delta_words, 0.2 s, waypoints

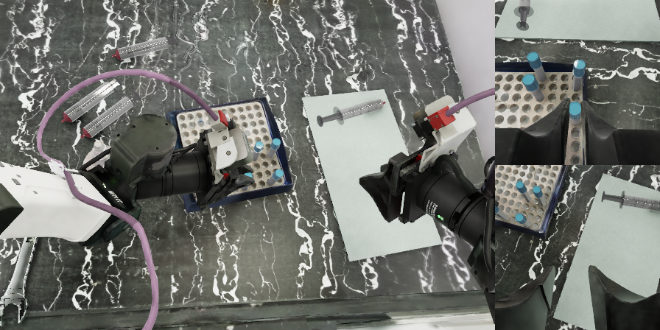R 263 538 241, -45 51 74, 86 0 52, 36. L 91 624 264, 94 23 26, 26 2 -96, 14. Camera 703, 13 90 41, 99 -14 0

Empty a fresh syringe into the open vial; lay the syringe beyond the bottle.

R right 0 open 1 L left 12 down 30 near 10 tipnear 3 tipleft 3 close 14
